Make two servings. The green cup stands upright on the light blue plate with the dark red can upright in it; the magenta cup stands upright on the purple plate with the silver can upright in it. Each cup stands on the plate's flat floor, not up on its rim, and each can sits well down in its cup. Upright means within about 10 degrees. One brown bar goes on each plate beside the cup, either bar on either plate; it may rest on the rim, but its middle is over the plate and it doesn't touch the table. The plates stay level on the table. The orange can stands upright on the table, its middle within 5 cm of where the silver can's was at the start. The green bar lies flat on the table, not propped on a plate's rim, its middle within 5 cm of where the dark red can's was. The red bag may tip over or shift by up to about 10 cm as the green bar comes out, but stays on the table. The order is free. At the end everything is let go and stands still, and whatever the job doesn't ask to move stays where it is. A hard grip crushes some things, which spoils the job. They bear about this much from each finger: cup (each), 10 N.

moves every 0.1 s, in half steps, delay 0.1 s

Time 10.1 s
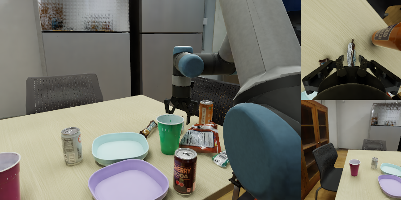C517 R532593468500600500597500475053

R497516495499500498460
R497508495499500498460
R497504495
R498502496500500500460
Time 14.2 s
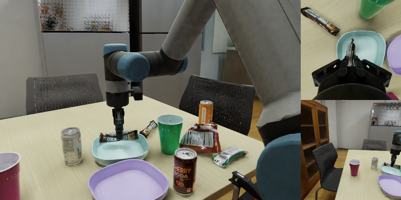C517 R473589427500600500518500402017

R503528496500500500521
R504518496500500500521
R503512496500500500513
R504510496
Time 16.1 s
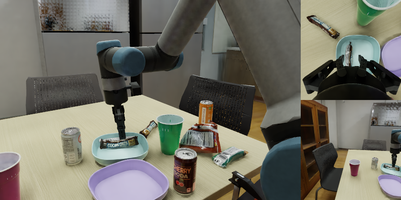C517 R477584425514599502521499402058

R597382449538466384520
R602396444540466388507
R605408442543466393507
R590436448536472412500
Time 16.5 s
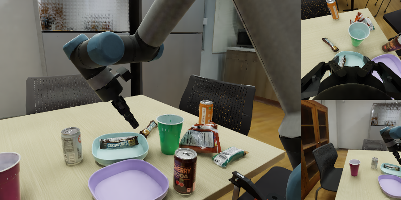C517 R489572419555581518533499405085

R576462455530476431500
R549478469522484455500
R530490480513490473500
R516496487506494486500
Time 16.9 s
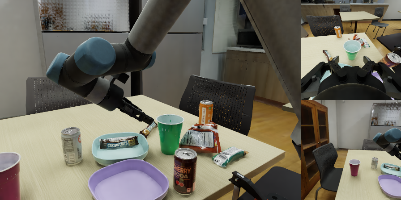C517 R499566413575557534542500409085

R508498494504496494500
R503498496
hold
hold
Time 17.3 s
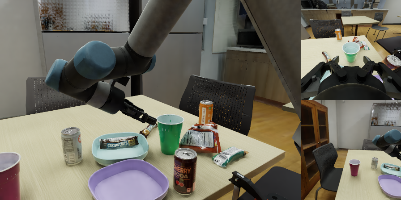C517 R500566412576553537544500410085

hold
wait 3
R510516506
R522532512
R546568524
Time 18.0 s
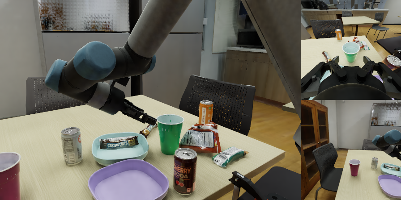C517 R500566412576553538544500410085

R567598536
R582608542
R590608544
R583590541
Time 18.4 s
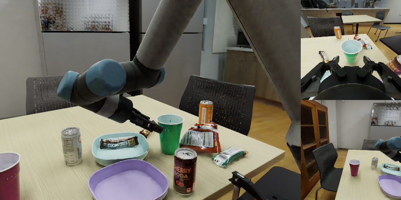C517 R507575416576553538544501410085

R576574535
R557552525
R539534516
R524522508
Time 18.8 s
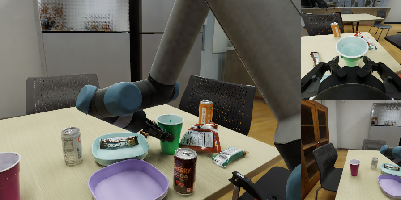C517 R515584420576553538544501410085

R515514504
R510508502499502498492
R507506501499502498492
R504486500499500498492
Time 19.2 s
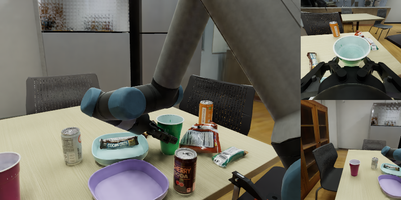C517 R517586421576553538544500410085

R502468499
R500442500
R498422501
R483398497500490500500
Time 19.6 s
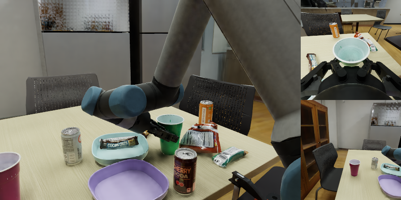C517 R518583421576553537544500410077

R470382495500480500500
R424386482500454500500
R381394473501432502500
R337422461501408502500
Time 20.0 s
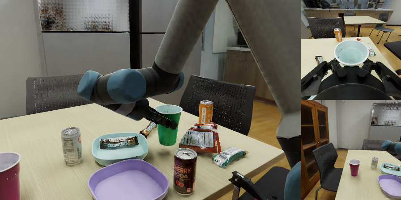C517 R515572421573553543551499414077

R308448453501394502500
R305476451503396501500
R311500450503402501500
R350518457502424499500
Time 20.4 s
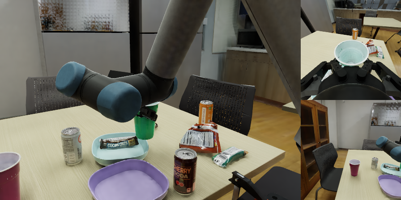C517 R494565417550554568580500440077

R386532466502442499500
R425526475500462500500
R454520485500478500500
R472510489500488500500
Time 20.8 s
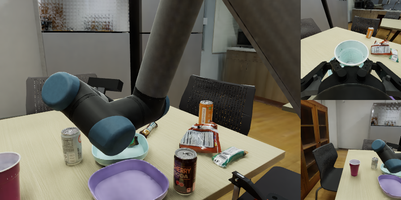C517 R480568413531553579593499464077

R483504493501494502500
R488500495
R489498496
R492496497
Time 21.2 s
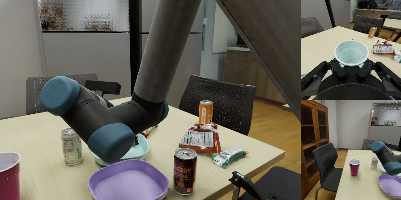C517 R478570412528553580594499467077

R495496498
R497498499
hold
hold
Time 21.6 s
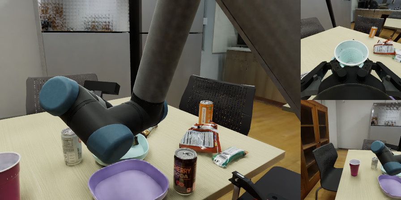C517 R477570411528553580595500467077

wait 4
R499514503
R500528504
R500546504
R500562504
R501564502
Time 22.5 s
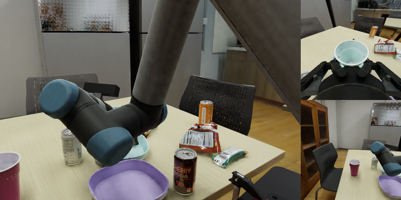C517 R477572412527553580595501467077

R501564502
R501558502
R501554502
R502540499
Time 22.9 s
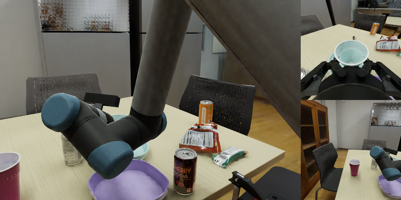C517 R477579412527553580595501467077

R502530499
R502520499499500498508
R502514499499500498508
R502510499499500498508
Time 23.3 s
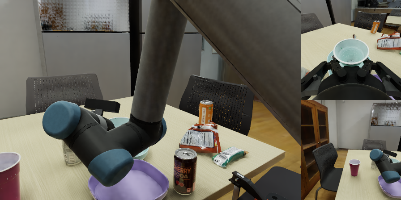C517 R477582412527553580595501467077

R502508499499500498508
R502506499
R502504499
hold
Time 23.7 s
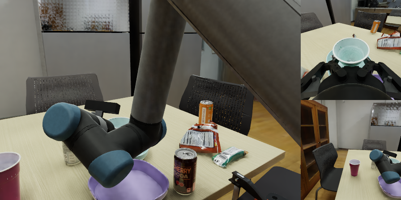C517 R477583412528553580594500467085

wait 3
R495490487
R490480471
R482464446
R474448426
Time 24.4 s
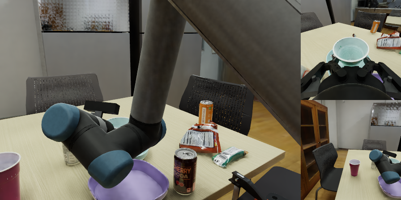C517 R476583411528553580594499467085

R469438412498500501500
R468432406495500503500
R474414417488500506500
R479398428481500507500
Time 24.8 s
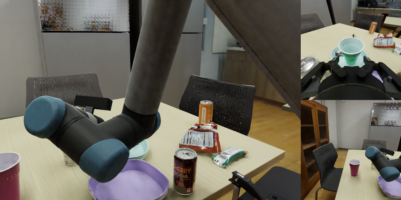C517 R473576401528554580594499467085

R499386471472502512468
R516376510464502514468
R543394572453502517468
R565412624441504521490
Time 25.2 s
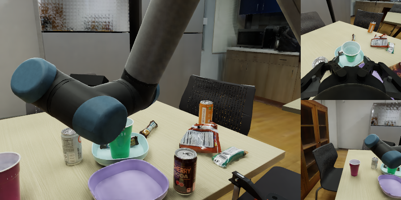C517 R472564397526563573594500467078

R581444665434504524482
R589470690427504528495
R594498704424504532500
R596518707424504532500
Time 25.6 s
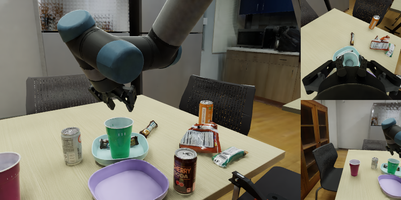C517 R479557411522580556594498466053

R596542707425504533500
R594560704429504532500
R583586682436504528500
R574604660443504524500
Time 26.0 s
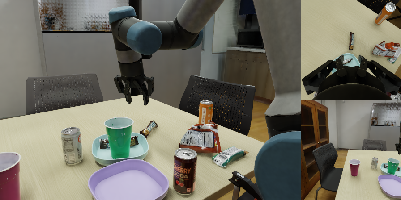C517 R490561436512595528593499465053

R554604616456504520500
R538598579467504514500
R523572546479502511500
R513546525488502506500
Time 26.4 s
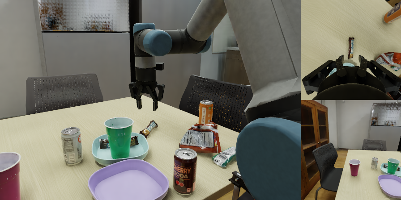C517 R498574455502600504593499463053

R506526512493502504500
R504512507
R502506504
hold
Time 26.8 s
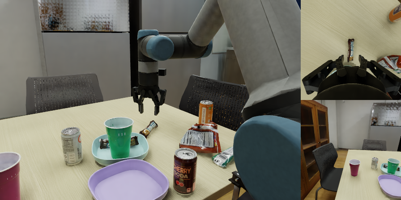C517 R499578457500600500593500463053

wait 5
R497520499
R496544500500504500500
R494576501
R494602501500508500500
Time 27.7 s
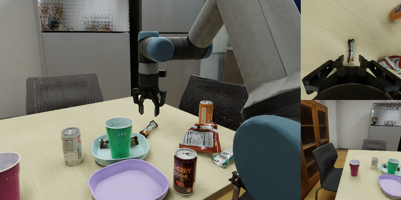C517 R499580458500600500592500462053

R495606498
R496602497
R497576495
R497550495
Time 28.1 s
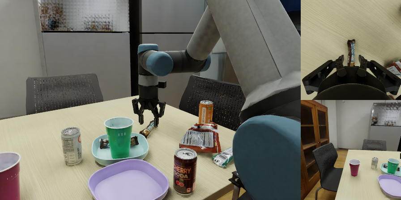C517 R499592458500600500591500459053

R497530495500500500460
R497514495500498500460
R497508495500498500460
R497504495
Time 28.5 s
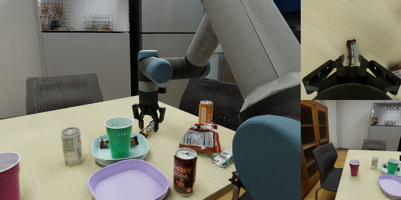C517 R499596458500600500591500459046

R497500495500498500460
R498498496500500500474
R501476497500500500485
R501454497500500500485
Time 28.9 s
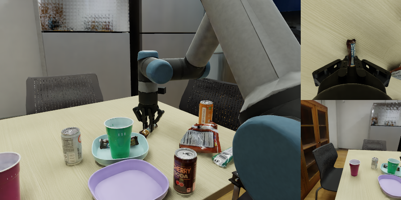C517 R499596458500600500591500459015

R520416472500496500485
R536384448500492500490
R557370404500474500490
R574366366500458500490
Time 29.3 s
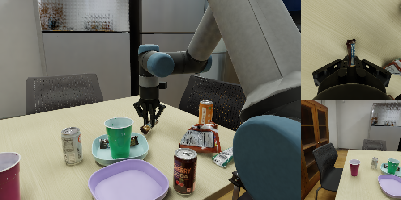C517 R500591456500600500592500460015

R575378330500438500490
R572390305500424500490
R552410283500414500490
R535426272500406500490
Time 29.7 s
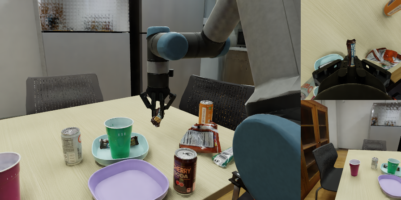C517 R509574436500600499598500482015

R504446265501404502490
R480462261503402501490
R449486266503406501490
R425504271503410501490
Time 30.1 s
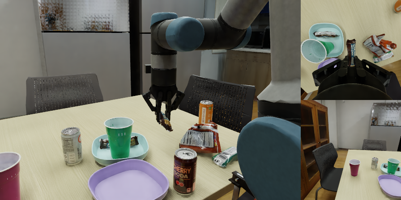C517 R510568408500600499598500522015

R410534299502426499490
R402558323500442500490
R420570372500462500490
R440576412500478500490
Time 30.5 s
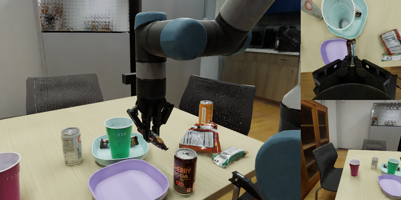C517 R500571383500600500586500552015

R463558449500488500490
R479540472
R489522488
R495510494
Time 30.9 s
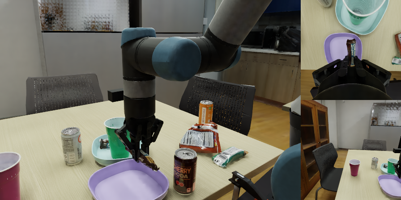C517 R494578375500600500581500558015

R497502499
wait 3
R501520502
R499540503
R499568503
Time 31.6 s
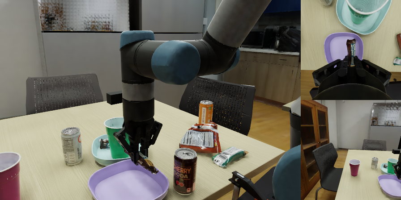C517 R494580374500600500581500558015

R500588500
R500586500
R502580499
R502558499500498500523
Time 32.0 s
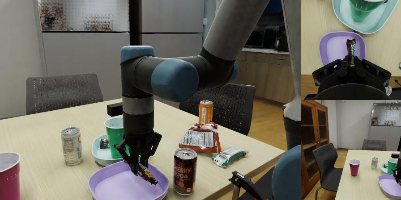C517 R493589375500600500581500558015

R502538499500498500523
R502522499500498500523
R502512499500498500523
R502506499500500500516
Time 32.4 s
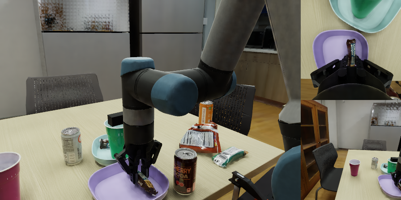C517 R493594375500600500581500559029

hold
hold
hold
hold
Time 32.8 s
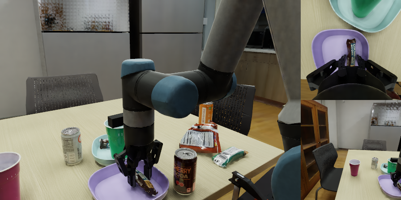C517 R494595374500600500581500559038

hold
R500480500
R500462500
R507424501500496500540
R513392500500490500540
R546364497500478500540
R575344493501466502540
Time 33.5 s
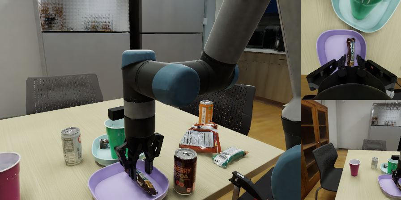C517 R495588374500600499580500560045

R607344491501456502534
R633350484501450502520
R639382483500454500507
R637414482500458500507
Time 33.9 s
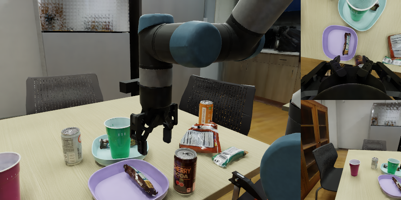C517 R506569374500600500569500572081

R608460483500468500500
R581496488500476500500
R549510491500486500500
R529514495500492500500
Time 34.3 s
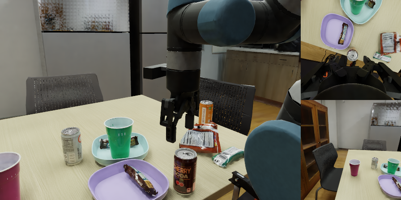C517 R520563372500600500558500581085

R514508497
R506504499
hold
hold
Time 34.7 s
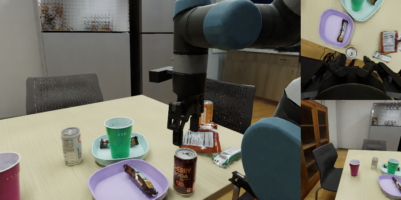C517 R522564371500600499556501583085

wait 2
R501514502
R499530503
R499552503
R500568500
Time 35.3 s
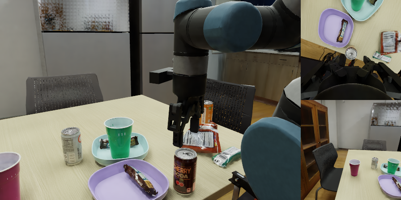C517 R522565371500600500556500583085

R500570500
R499568498
R499552498
R499536498
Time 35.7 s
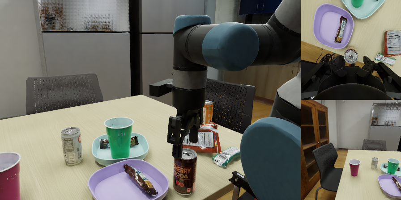C517 R522573372500600500556500583085

R501522497
R501512497
R501506497500500500460
R499502498500500500460
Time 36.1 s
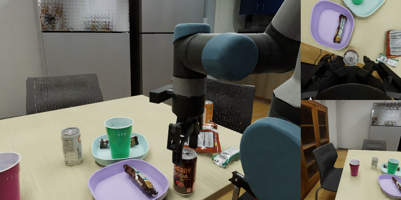C517 R522576372500600500556500583085

R500500500500500500460
hold
R500496500500500500460
R500496500500500500460
